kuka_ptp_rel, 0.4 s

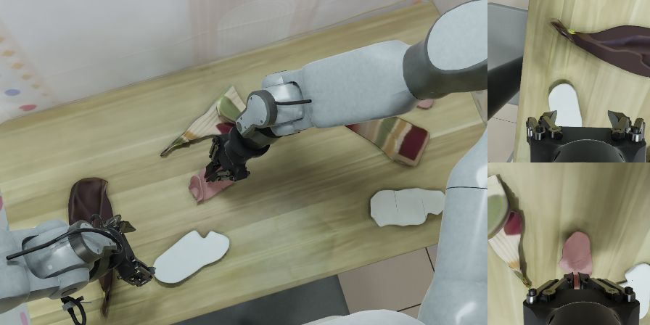R joints 34 62 -114 94 -116 5 19, 379 -15 41, -7 49 -87, -99 -14 1, 9. L joints -54 -51 129 -128 101 -24 4, 271 133 113, 2 -24 -97, 97 23 -4, 80. Camera 143 -17 1210, 21 -6 -98, -28 -96 0

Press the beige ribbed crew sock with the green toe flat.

R: PTP_REL {A1 -0.94, A2 3.48, A3 2.27, A4 0.15, A5 2.65, A6 2.72, A7 -1.97}
R: GRIP(8.7)
L: PTP_REL {A1 0.07, A2 -0.16, A3 -0.09, A4 0.27, A5 -0.05, A6 -0.02, A7 -0.15}
L: GRIP(80.5)
